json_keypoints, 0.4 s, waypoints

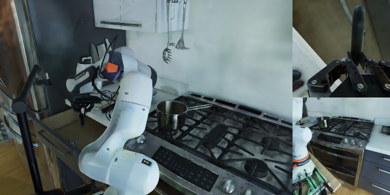R 687 -27 36, 16 13 -98, 16 98 16, 22. Camera -466 156 645, 80 -44 -41, -48 -88 0
{"arm": {"points": [666.9, -42.3, 152.8, 683.4, -47.1, 32.2, 689.9, -6.2, 38.8]}}

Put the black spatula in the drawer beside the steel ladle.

{"arm": {"points": [646.4, -29.4, 11.0, 659.9, -28.8, -108.7, 655.9, -8.8, -107.3]}}
